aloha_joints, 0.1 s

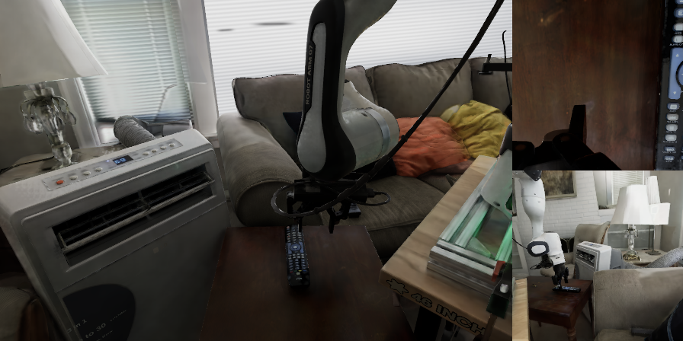R joints 37 37 7 -147 53 191 39, 321 207 76, 6 -1 -100, 74 67 4, 70. Camera -12 675 513, 68 -59 -44, -68 -73 -6
[0.654, 0.646, 0.122, -2.564, 0.921, 3.331, 0.676, 0.79]

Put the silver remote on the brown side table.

[0.481, 0.588, 0.170, -2.634, 0.843, 3.334, 0.589, 0.80]
